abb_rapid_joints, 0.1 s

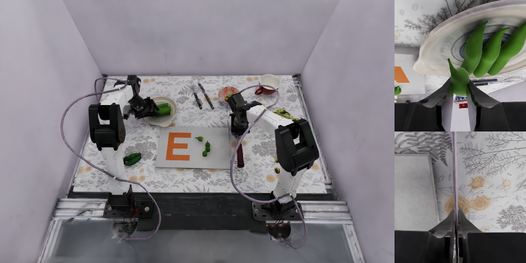R joints 24 104 72 -41 8 24, 334 -161 50, 32 -1 -95, -1 -100 1, 2. L joints 0 124 98 -57 16 -105, 453 228 61, 13 -28 -95, 97 25 6, 16. Camera -198 2 934, 53 2 -85, 2 -100 -2
T_ROB_R: MoveAbsJ [24.2,104.0,71.5,-40.9,7.8,24.3], vmax, fine, tool0;
T_ROB_R: g_MoveTo 2.2;
T_ROB_L: MoveAbsJ [0.0,123.5,98.3,-57.1,16.0,-104.7], vmax, fine, tool0;
T_ROB_L: g_MoveTo 16.1;

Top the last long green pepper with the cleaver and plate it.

T_ROB_R: g_MoveTo 0.0;
T_ROB_L: MoveAbsJ [0.3,125.1,97.9,-55.6,15.2,-103.3], vmax, fine, tool0;
T_ROB_L: g_MoveTo 0.0;
